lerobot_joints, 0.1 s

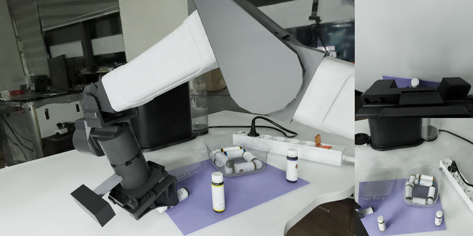R joints 27 157 137 -72 18 -79, 486 139 27, 10 -29 -95, 96 28 2, 43. Camera 71 313 294, 87 -45 -22, -47 -88 -9
{"j1.pos": 26.5, "j2.pos": 157.2, "j3.pos": 137.1, "j4.pos": -72.1, "j5.pos": 18.0, "j6.pos": -79.2, "grip.pos": 58}

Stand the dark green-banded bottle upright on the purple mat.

{"j1.pos": 26.4, "j2.pos": 159.0, "j3.pos": 138.1, "j4.pos": -73.8, "j5.pos": 19.4, "j6.pos": -77.7, "grip.pos": 57}
